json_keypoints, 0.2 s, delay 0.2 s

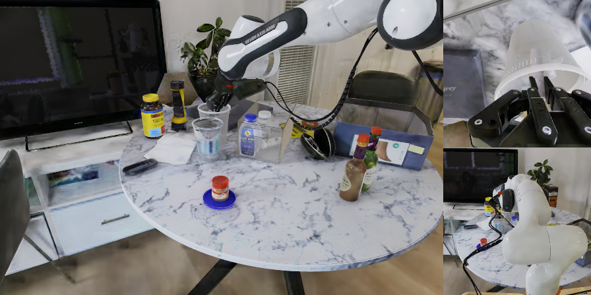R 889 25 113, 40 9 -91, -21 98 0, 15. Camera 152 596 460, 69 -56 -46, -63 -77 1
{"arm": {"points": [841.1, 14.8, 222.5, 892.7, 8.4, 112.9, 885.5, 42.5, 113.0]}}

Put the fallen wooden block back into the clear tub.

{"arm": {"points": [841.1, 16.2, 222.4, 894.1, 3.4, 112.8, 884.0, 50.5, 113.0]}}
